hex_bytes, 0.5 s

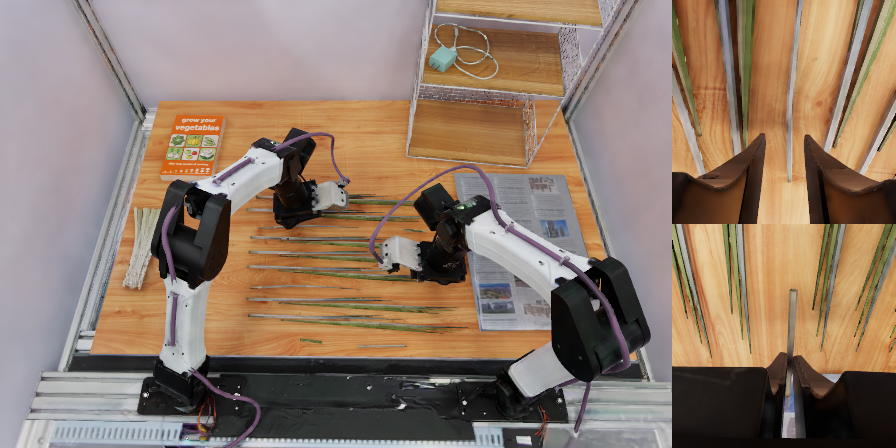R 202 896 390, -17 99 0, 1 1 100, 3. L -120 932 556, 19 98 4, 4 4 -100, 24. Camera 960, -2 86 50, 100 2 0

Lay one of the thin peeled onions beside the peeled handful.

800800800800800800FBB7CC82489E79F7E07E4B60
